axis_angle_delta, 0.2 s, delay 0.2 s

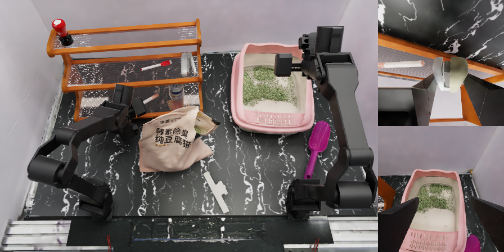R 353 -313 292, 78 -2 -62, -2 -100 0, 86. L 334 284 68, 60 26 -76, -44 90 -4, 35. Camera -270 -11 951, 53 4 -85, 0 -100 -4

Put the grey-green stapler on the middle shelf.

right position: 0.0 0.0 0.0; rotation: 0.18 -0.97 0.16 0.1
left position: -1.4 -0.1 0.5; rotation: -0.85 0.10 0.51 1.4; gripper: 2.8
